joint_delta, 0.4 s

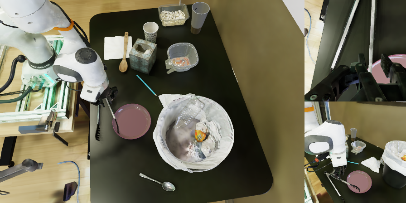R joints -56 9 14 -166 -28 175 54, 273 -192 87, 1 -1 -100, 93 36 0, 32. Camera 464 -661 994, 2 45 -89, 100 -6 0

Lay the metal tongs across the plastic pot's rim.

R682635309552406588586499
